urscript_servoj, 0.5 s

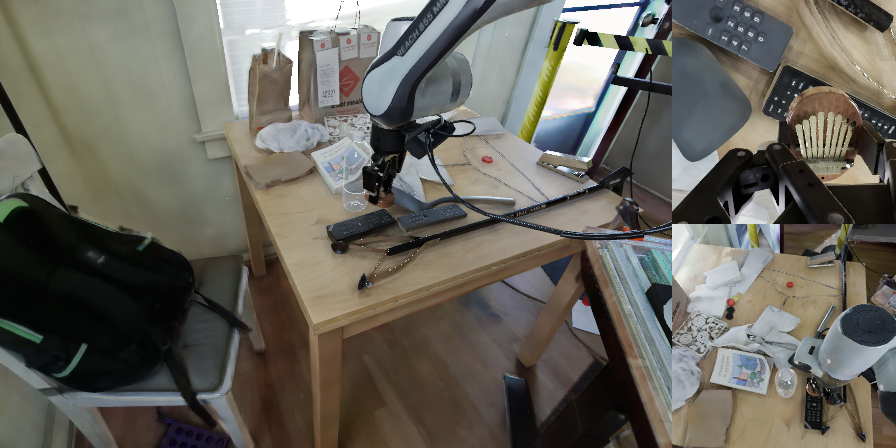R joints 7 35 -28 -118 32 147 -21, 218 549 100, -1 4 -100, -92 39 2, 52. Camera -466 484 571, 75 18 -63, 25 -97 2
servoj([0.1266, 0.6037, -0.4938, -2.0647, 0.5664, 2.5702, -0.3701])
rq_move(105)

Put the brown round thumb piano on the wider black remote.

servoj([0.1533, 0.7151, -0.4729, -1.9542, 0.5537, 2.5375, -0.2416])
rq_move(219)
